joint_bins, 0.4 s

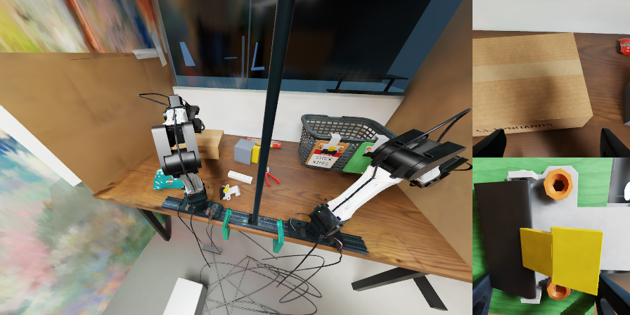R joints -61 112 68 27 -73 -102, 361 -569 238, 97 21 -8, 9 -2 100, 75. L joints 32 68 61 -34 26 19, 329 374 278, 82 1 -58, 2 -100 0, 69. Camera -296 9 621, 76 17 -63, 22 -98 0

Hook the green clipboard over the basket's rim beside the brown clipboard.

135 132 133 133 135 134 150 128 128 128 128 128 128 162
